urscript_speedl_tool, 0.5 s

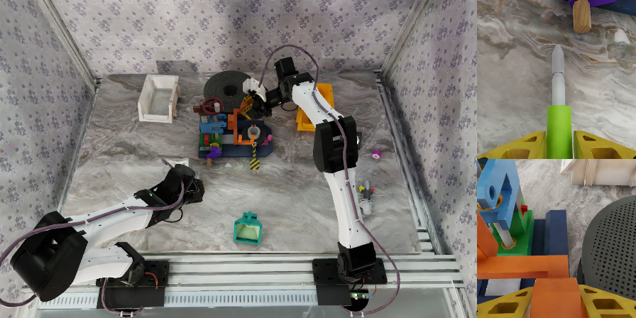R 7 836 666, -87 49 -1, -1 1 100, 20. L -146 894 409, 27 76 59, 94 -33 0, 13. Camera 947, -1 87 49, 100 1 0

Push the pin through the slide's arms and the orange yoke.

speedl(in_tool([0.006, 0.002, -0.003, 0.00, 0.00, -0.01]), a=5) # right
rq_move(239) # right
speedl(in_tool([0.011, 0.020, 0.012, -0.06, 0.01, -0.12]), a=5) # left
rq_move(254) # left
